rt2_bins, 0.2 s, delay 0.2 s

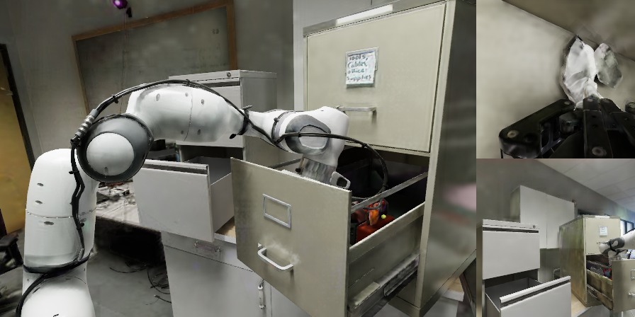R 430 -307 213, -27 23 -93, 3 97 23, 0. Camera -171 -562 602, 80 54 -24, 55 -83 -6

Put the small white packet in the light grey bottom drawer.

0 127 128 123 124 138 105 106
